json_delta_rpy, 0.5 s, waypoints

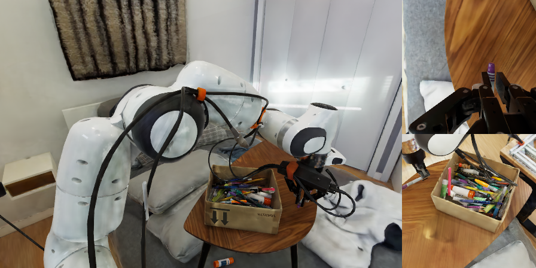R 568 -297 42, -2 0 -100, 17 99 -1, 9. Camera -60 -333 586, 73 52 -45, 57 -82 -3

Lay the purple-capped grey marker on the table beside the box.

{"arm": {"position": {"x": 6.2, "y": -2.7, "z": -20.0}, "rotation": {"roll": 0.2, "pitch": -1.0, "yaw": 3.3}, "grip": 0.00}}
